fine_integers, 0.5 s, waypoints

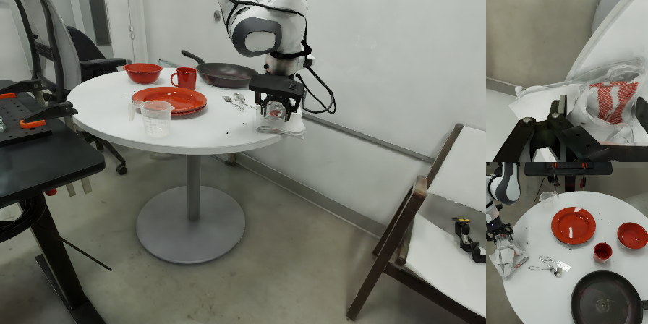R 688 -368 58, 29 10 -95, -35 94 -1, 69. Camera 19 -754 353, 69 50 -53, 64 -76 11
68808,-36804,5841,-5118,27854,717,6916

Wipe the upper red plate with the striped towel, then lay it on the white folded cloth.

69363,-36139,5313,-5281,27884,889,8811
